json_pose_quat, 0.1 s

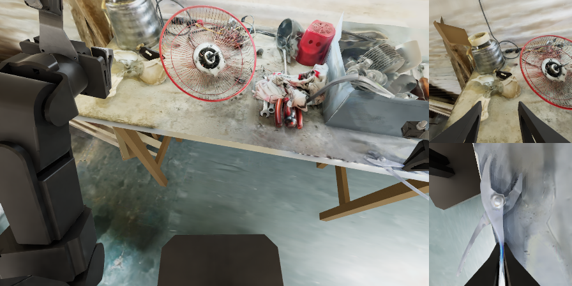R 389 -435 13, -1 19 -98, 92 -39 -9, 4. L 532 237 218, 96 -4 -27, -10 -97 -22, 44. Base. Camera 216 26 432, 50 0 -87, -1 -100 0
{"right": {"position": [0.389, -0.435, 0.013], "rotation": [0.084, -0.831, -0.548, -0.047], "gripper": 0.004}, "left": {"position": [0.532, 0.237, 0.218], "rotation": [0.058, -0.790, 0.106, -0.601], "gripper": 0.044}, "base": [0.000, 0.000, 0.000]}

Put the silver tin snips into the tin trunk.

{"right": {"position": [0.384, -0.434, 0.015], "rotation": [0.093, -0.829, -0.550, -0.035], "gripper": 0.000}, "left": {"rotation": [0.059, -0.791, 0.106, -0.600], "gripper": 0.045}}
